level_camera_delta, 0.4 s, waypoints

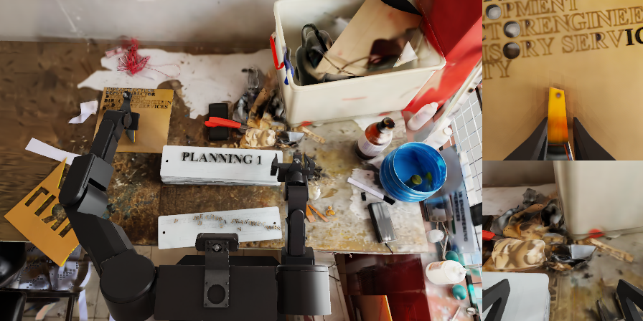R 188 1109 450, 0 38 93, 100 2 -1, 99. L -416 1213 643, 5 90 43, 99 1 -15, 23. Camera 1234, 1 93 37, 100 -1 0

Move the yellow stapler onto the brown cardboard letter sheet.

L510502502499501500527
